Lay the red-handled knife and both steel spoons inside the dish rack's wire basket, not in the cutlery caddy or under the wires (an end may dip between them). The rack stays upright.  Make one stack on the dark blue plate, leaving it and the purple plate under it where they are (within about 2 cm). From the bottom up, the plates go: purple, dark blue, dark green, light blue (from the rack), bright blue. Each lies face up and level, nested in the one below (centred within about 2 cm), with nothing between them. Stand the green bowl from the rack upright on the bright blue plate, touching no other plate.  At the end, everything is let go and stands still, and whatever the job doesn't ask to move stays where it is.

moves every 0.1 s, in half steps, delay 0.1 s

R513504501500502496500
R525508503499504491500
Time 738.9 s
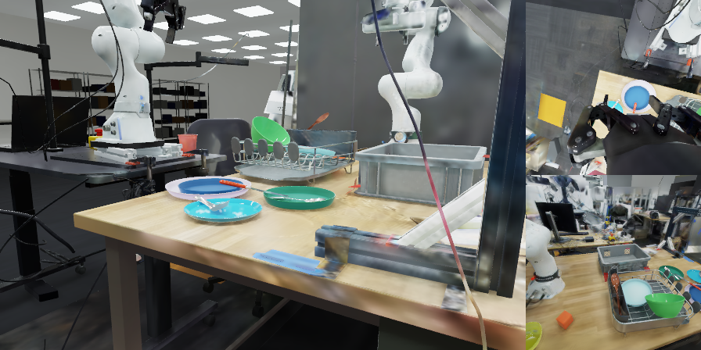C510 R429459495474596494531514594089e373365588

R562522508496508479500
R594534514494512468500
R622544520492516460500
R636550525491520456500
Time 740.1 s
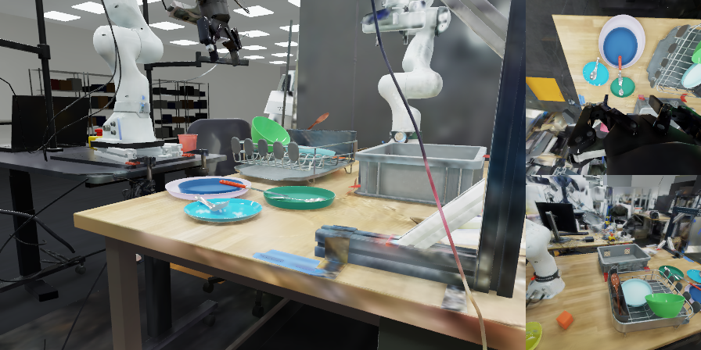C510 R474475501522596484553502585089e380365583

R513500501500504493500
R508498502501504494500
R507498503
R507498503
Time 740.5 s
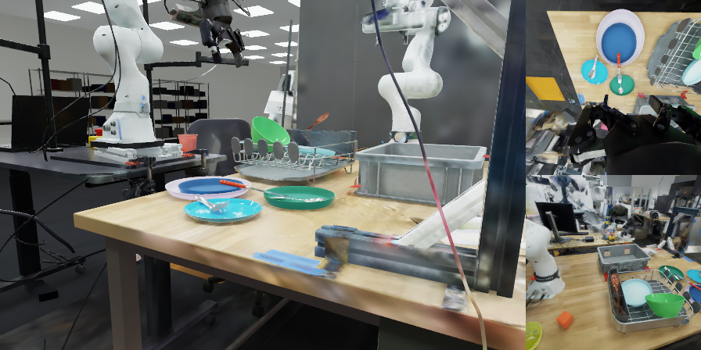C510 R475475500523596484554501584089e381365583

R505498504
R504500502
hold
hold
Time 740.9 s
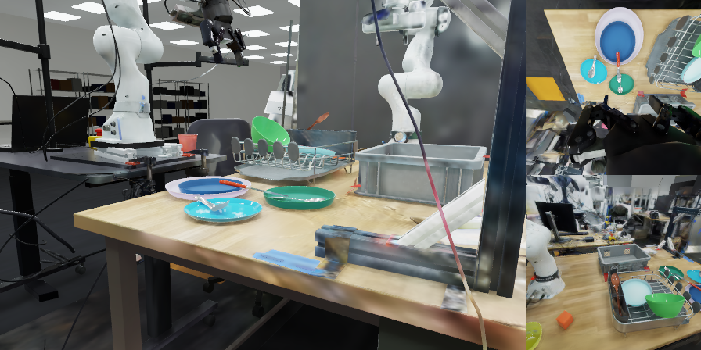C510 R476475501524596484554500584089e381365583

hold
hold
R502512499501500502460
R505526497503498505460
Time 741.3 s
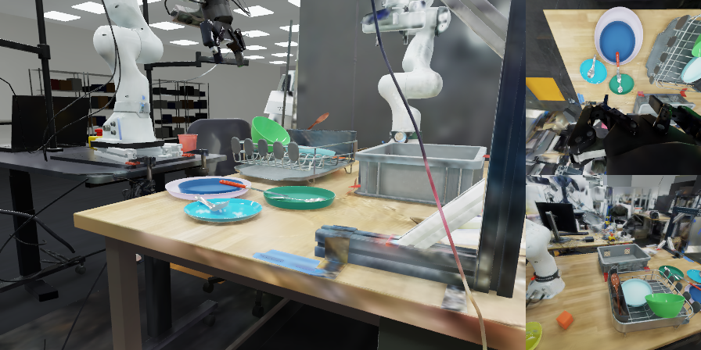C510 R476475501524596484554500584086e382365582

R511564491509498514460
R518598484511496521463
R528632473516494530473
R539652464518490536484
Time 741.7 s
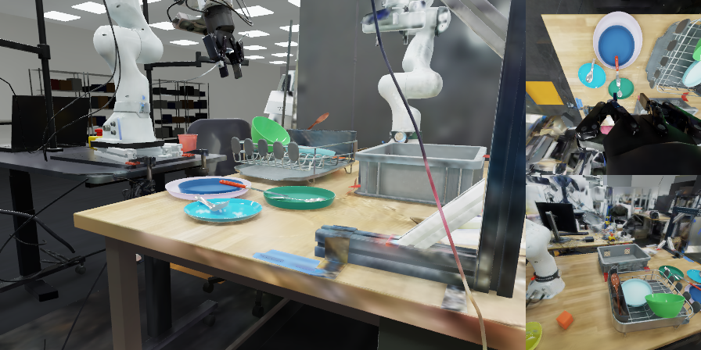C510 R476485502518598489555500584044e390366578

R543666459520488539494
R543670456523488540500
R543670456523488540500
R544670458525488539500
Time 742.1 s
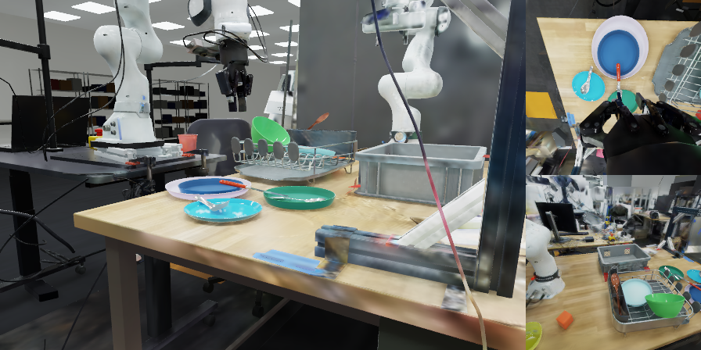C510 R480509498501600498552501586038e411374566

R544658461524488537500
R542648462522490535500
R534614467520492528500
R527586471516492521500
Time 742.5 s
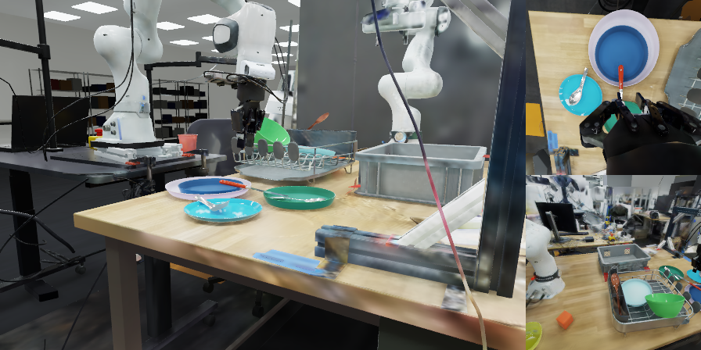C510 R485531495484599506548502588038e429388556

R517548478513494513500
R508518483510496508500
R502500489508496505500
R500492493508498505500
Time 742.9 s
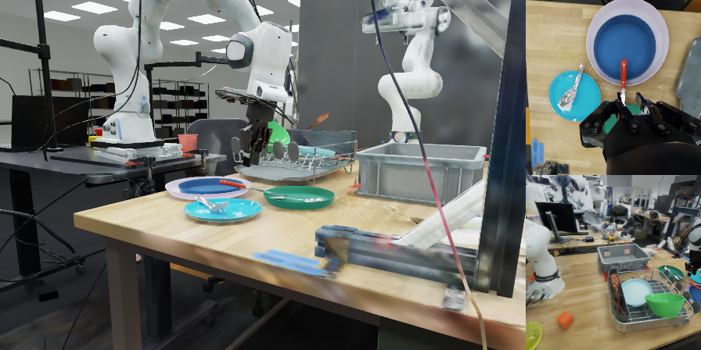C510 R488538493480598508547502588038e436396552

R498492497508498505500
R494494499508498505500
R495498496507498503500
R496502498
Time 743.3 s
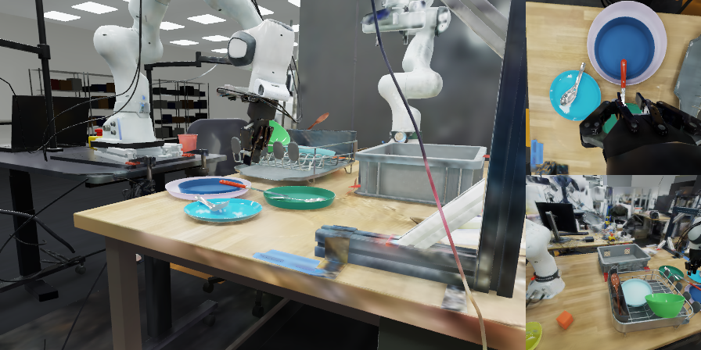C510 R487536492479597511547501588038e436397551

R497504499
R500504500
hold
hold
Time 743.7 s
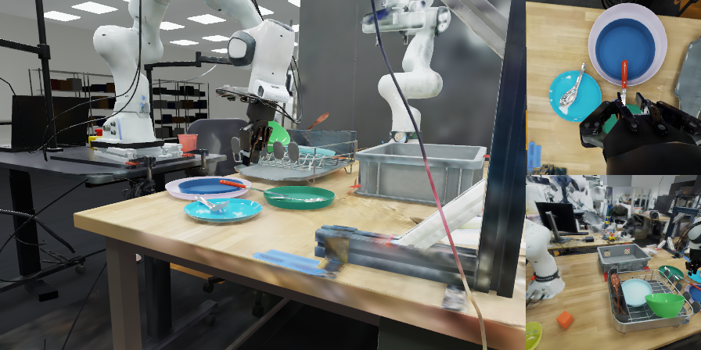C510 R487537492478597512546500589038e436398550

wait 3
R498512501
R497526502
R497546502
R497564502
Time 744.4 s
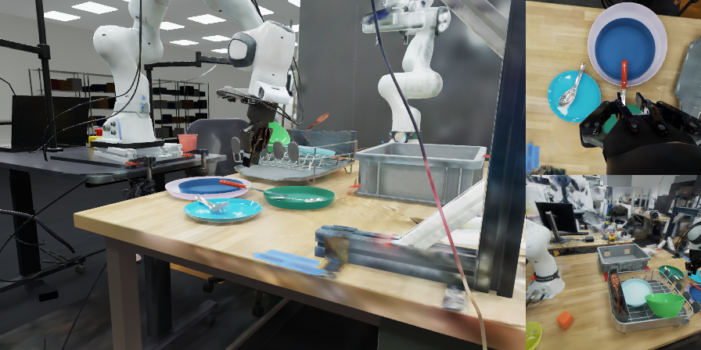C510 R486539493477597512546500589038e437399550

R500572500
R502574496497502495500
R503562493497502495500
R505550492497502495500
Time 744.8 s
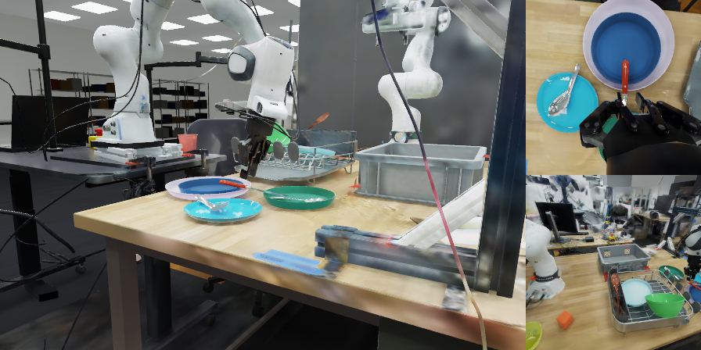C510 R485548494476596513547500589038e439403548

R505538492497502495500
R507532493496502493500
R509522492496500493500
R507516493497500495500
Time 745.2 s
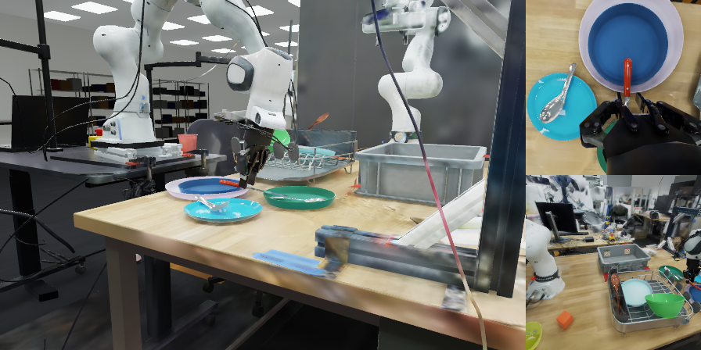C510 R484553494476596513547500588038e441406547

R508510495497500495500
R509506492497500495500
R507506493497500495500
R507506493497500495500
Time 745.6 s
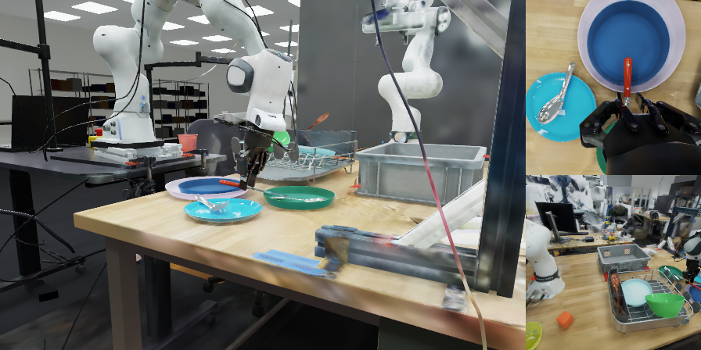C510 R485553494477596513547500588038e441407547

R504506495
R503506498
hold
hold
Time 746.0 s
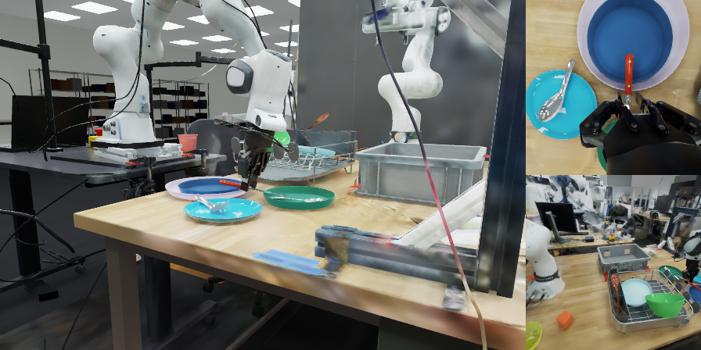C510 R486554493478597512547500588038e441407546

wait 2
R497498502
R497498502
R497498502
R497498502
R498496501
R498496501
R498496501
R498496501
R498496501500500500462
R498496501500500500462
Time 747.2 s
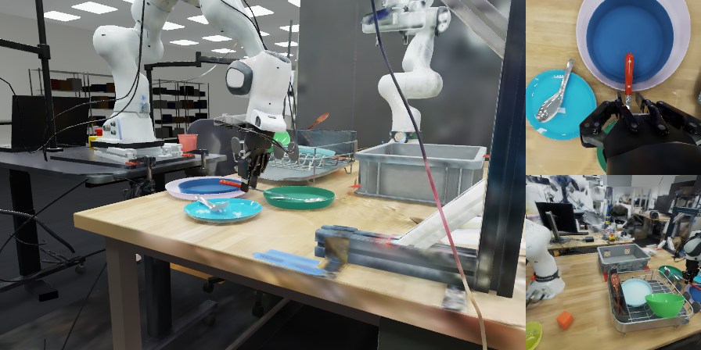C510 R486554493479597512547500588035e441407546

R500496500500500500465
R500496500500500500476
R500496500500500500486
R498496501500500500488
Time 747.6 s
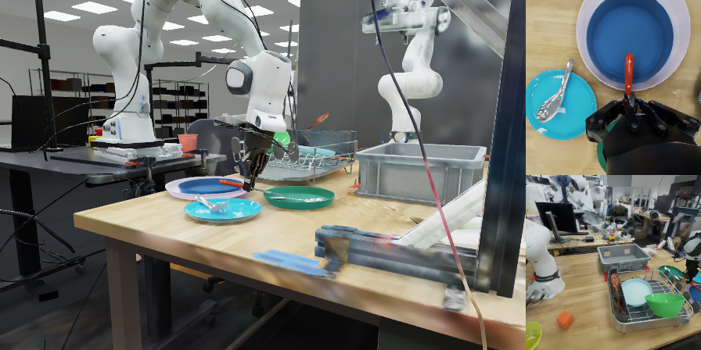C510 R486554493479597512547500588012e441407546

R498498501500500500488
R498498501500500500488
hold
hold
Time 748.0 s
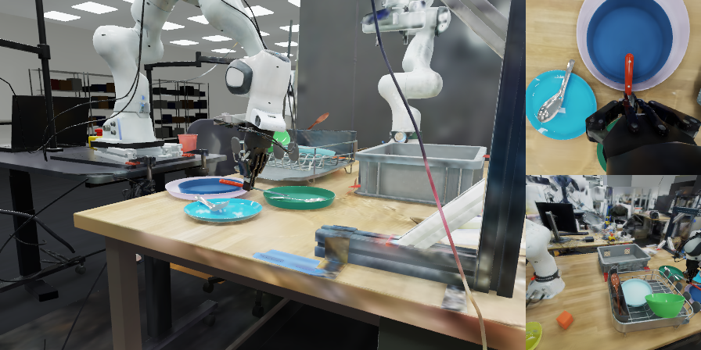C510 R485554493479597512547500588012e440406547

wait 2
R502486499
R502470499
R501428502
R499390506
R503356527
R506334546499500506490
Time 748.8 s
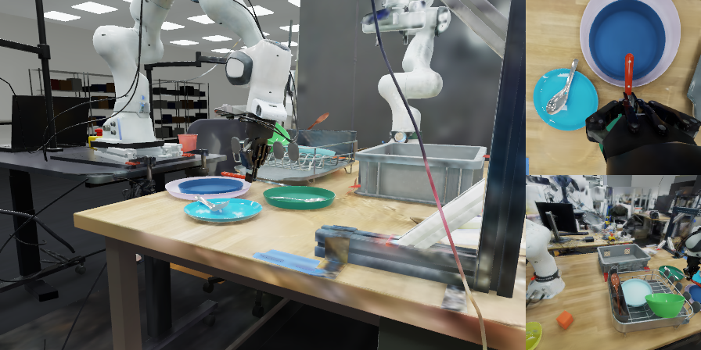C510 R488543493481598511547499588012e437400550

R517348586494500506490
R525370619493500507490
R534412647489500509490
R538444661489500509490
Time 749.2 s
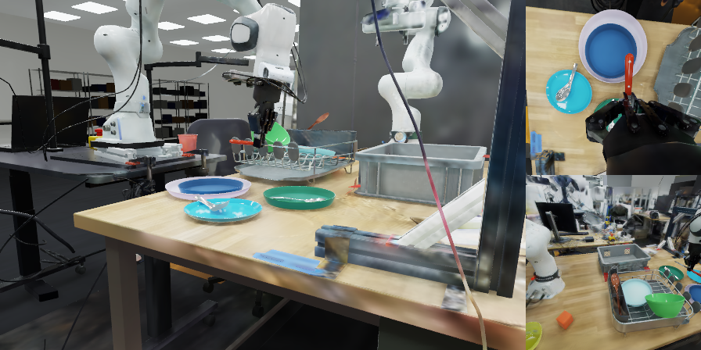C510 R495522507483598510546499589012e431388559

R542466663488500510490
R546476658486500509490
R550480650485502507490
R554480646484502505490
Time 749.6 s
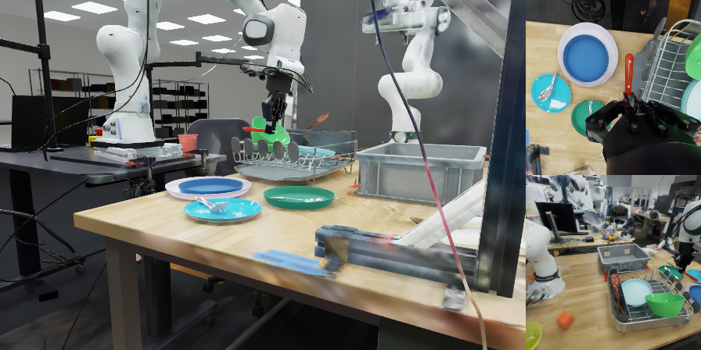C510 R503518534481598507545502589012e430382570

R552490631483502503490
R550500620485502502490
R534516580488502503490
R523530544488502503490
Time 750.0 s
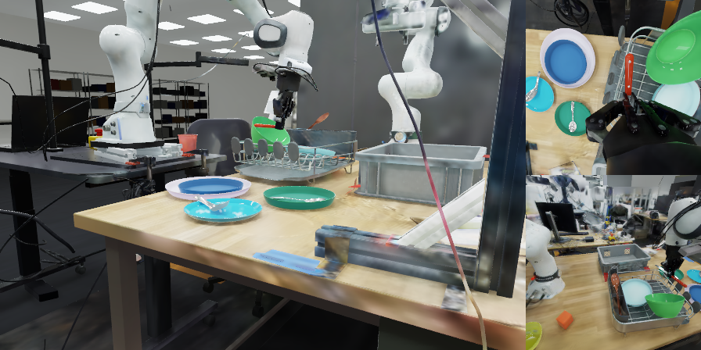C510 R511517556481598503545506589012e430381577

R514528508489504502490
R511526488490504504490
R510520482492502503490
R511514484492502503490
